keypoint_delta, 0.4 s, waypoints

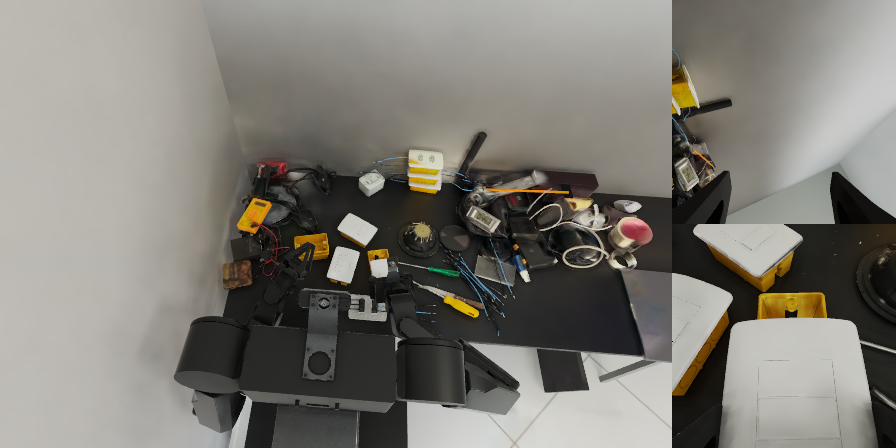R 161 1115 514, -10 65 76, 99 -1 13, 79. L -69 1008 559, 58 -41 70, -14 -90 -42, 56. Camera 1221, 1 85 53, 100 -1 0

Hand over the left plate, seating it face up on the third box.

R499507505512500501484501497 L500500500499496498501504502
